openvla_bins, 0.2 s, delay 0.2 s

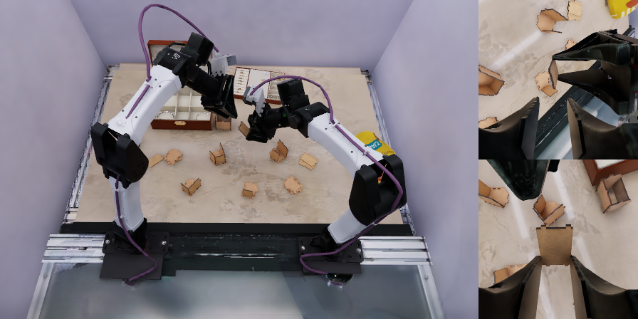R 34 -85 925, -79 7 61, 32 -80 52, 32. L -26 -138 876, 65 27 71, 71 10 -70, 32. Camera 960, 2 -47 -88

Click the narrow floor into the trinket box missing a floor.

128 128 128 128 129 128 0 128 128 128 128 128 128 96
